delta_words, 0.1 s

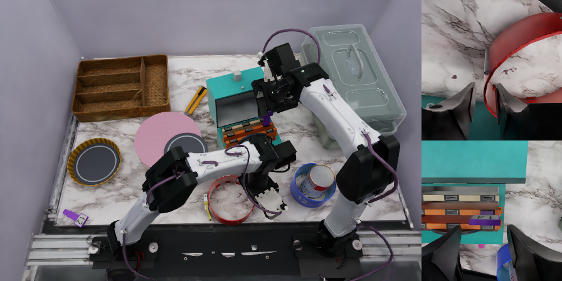R 171 766 530, -17 88 43, 95 3 31, 57. L 120 911 331, 9 98 -18, -87 -1 -50, 23. Camera 956, -1 88 48, 100 1 0

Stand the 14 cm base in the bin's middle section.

R left 2 down 8 away 7 cw 1 open 1 L open 1
